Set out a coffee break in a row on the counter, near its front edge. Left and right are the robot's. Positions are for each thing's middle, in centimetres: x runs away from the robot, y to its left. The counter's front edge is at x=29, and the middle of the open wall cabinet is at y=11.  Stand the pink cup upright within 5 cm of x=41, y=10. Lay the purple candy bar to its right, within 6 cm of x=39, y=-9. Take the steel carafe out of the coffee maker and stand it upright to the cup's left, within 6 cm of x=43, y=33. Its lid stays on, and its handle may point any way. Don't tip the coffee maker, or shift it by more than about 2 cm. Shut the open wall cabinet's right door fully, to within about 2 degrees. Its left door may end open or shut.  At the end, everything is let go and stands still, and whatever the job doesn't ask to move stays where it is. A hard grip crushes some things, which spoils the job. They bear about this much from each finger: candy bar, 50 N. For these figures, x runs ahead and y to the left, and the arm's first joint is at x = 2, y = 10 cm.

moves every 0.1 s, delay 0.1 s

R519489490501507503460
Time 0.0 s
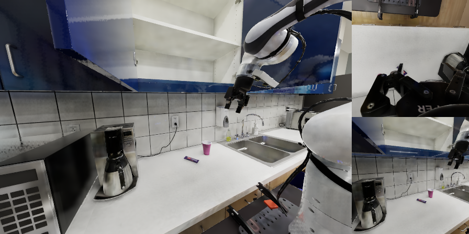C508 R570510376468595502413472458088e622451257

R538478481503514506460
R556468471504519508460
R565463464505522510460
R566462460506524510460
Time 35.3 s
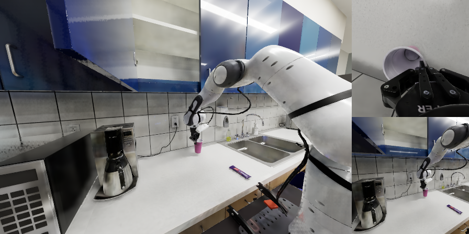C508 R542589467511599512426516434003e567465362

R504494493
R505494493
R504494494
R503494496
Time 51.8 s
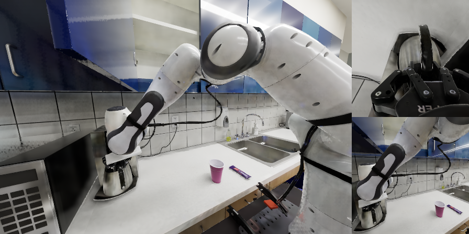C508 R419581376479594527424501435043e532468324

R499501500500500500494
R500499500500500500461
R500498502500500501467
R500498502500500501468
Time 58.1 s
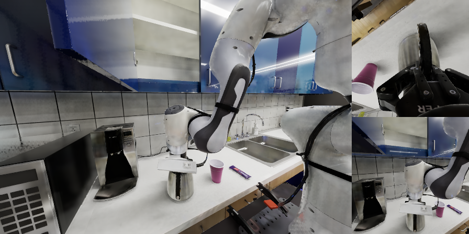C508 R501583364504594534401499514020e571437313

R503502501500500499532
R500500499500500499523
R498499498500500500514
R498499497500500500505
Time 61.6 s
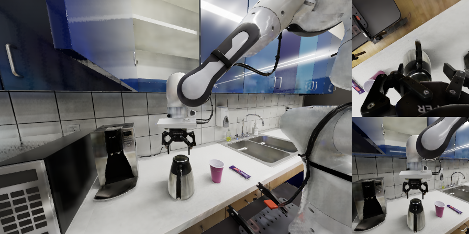C508 R501555356501600500401501514088e597433315

hold
hold
hold
hold
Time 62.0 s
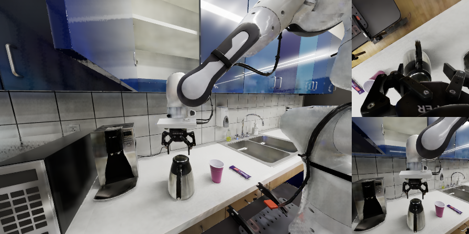C508 R501555356501600500401501514088e597433315

hold
hold
hold
hold
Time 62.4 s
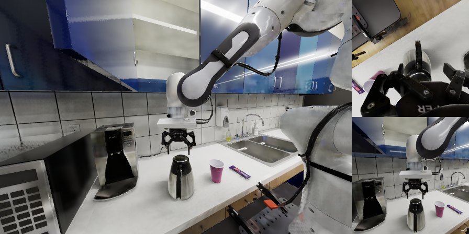C508 R501555356501600500401501514088e597433315

hold
hold
hold
hold
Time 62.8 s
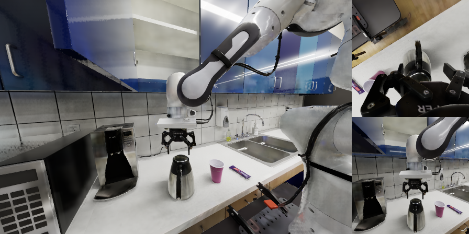C508 R501555356501600500401501514088e597433315

done
